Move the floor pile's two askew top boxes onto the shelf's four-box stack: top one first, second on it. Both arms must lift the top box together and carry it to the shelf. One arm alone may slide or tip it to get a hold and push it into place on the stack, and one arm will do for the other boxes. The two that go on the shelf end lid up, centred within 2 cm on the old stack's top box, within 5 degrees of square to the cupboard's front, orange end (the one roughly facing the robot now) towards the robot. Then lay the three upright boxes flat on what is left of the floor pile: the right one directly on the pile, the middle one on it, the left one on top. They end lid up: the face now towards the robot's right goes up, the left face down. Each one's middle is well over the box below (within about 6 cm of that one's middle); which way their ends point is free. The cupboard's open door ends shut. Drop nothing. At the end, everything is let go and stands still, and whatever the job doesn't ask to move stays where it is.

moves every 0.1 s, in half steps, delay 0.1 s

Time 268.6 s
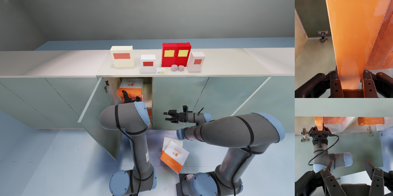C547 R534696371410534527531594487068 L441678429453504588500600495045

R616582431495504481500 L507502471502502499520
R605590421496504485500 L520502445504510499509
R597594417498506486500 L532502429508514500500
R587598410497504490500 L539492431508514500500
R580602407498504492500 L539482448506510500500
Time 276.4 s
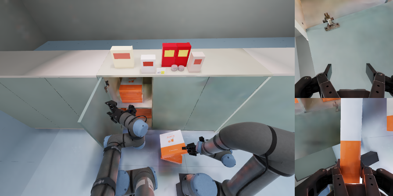C547 R560735325406534506531590469037 L429645362424521561497593463072

R401384546508486506490
R394386544510488506490
R394388544510490508490
R393390540510490508490
R393390542511490509490
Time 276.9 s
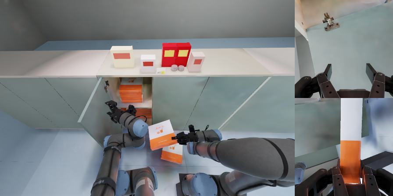C547 R537709336404530500529593479037 L429645362424521561497593463072

R391392542511490509490
R391392542510490508490
R392394546510490508490
R394394550510492508490
R394396558511496509490
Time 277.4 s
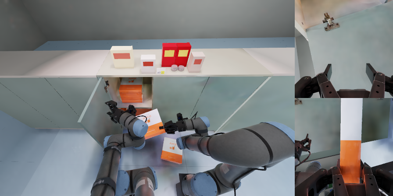C547 R513685346403524494524596489037 L429645362424521561497593463072

R393400565509500510490
R397410576510508512490
R397416586510512514490
R401428600509520516490
R404436612507526517490
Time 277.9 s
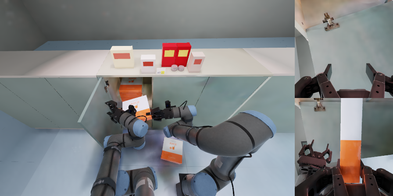C547 R489665364401515502514599496037 L429645362424521561497593463072

R413450613505530517490 L506518513506510498500
R420454609506530515490 L510534528513518494500
R436474590504524513490 L518558549521530492500
R446486575503520512490 L522568558526536489500
R463522547500510508490 L524582566530542488500
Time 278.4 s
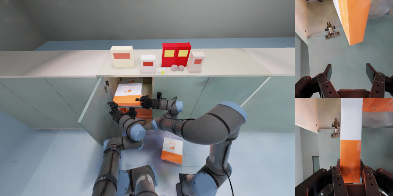C547 R472657387403503523502600497037 L432653369435516574495597475072

R475544530499506504490 L525584568532544487500
R489564513497500503490 L523576562528538488500
R492562508 L521566552522534490500
R497538503 L512538530513518494500
R499516502 L504520513505508496500
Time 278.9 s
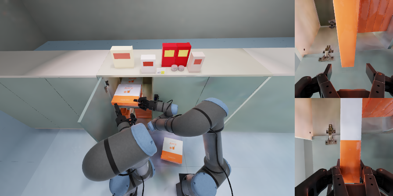C547 R469669391403501525500600496037 L437669382460504592500600496072

hold
hold
hold
hold
L499500527500500500493
L501500556500502500493
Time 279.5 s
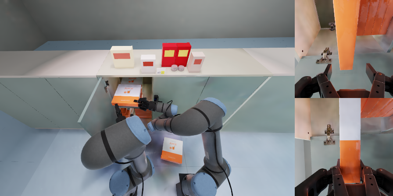C547 R469669391403501525500600496037 L437669383460504592500600496071

L501500579500502500485
L501500579500502500492
L500500552500500500460
L500502523500500500460
R500500500500500500532 L500502500500500500460
